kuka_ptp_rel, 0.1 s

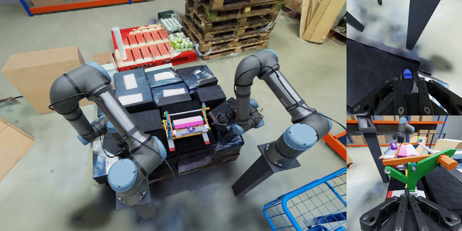R joints -71 -160 -132 49 144 -57, 366 -183 115, 0 87 -50, 100 0 0, 0. L joints -56 -146 -115 -203 -92 11, 279 437 45, -24 -10 -96, -38 93 0, 40. Camera -264 245 1146, 59 -12 -79, -22 -98 -1

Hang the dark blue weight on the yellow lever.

L: PTP_REL {A1 0.09, A2 -0.19, A3 0.03, A4 0.17, A5 -0.02, A6 0.08}
L: GRIP(40.4)
